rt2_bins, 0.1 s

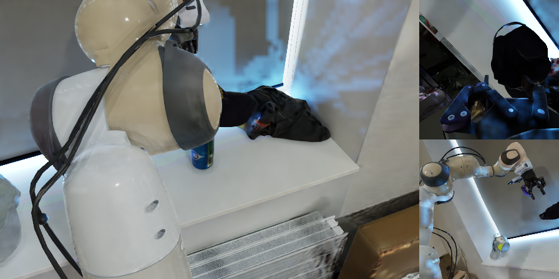R 657 -147 363, 0 1 -100, 82 -57 -1, 66. Camera -185 1 907, 73 -19 -66, -25 -97 0

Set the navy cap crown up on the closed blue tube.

0 128 128 127 128 128 128 63
